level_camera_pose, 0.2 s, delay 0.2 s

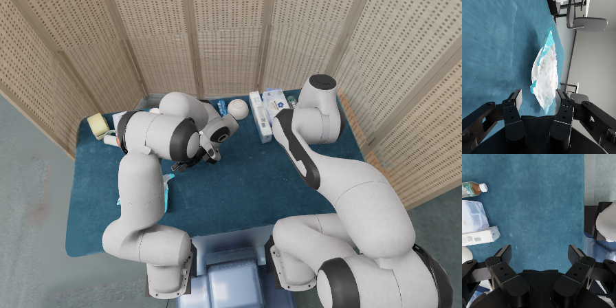R 238 855 480, 0 100 0, 6 0 -100, 85. L -230 1090 488, -75 44 -49, -34 -90 -28, 52. Camera 1173, 0 89 46, 100 0 0
R560714370500600500506500400085 L443772372425544451466410472052

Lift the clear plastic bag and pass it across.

L439777369425544451466410472053
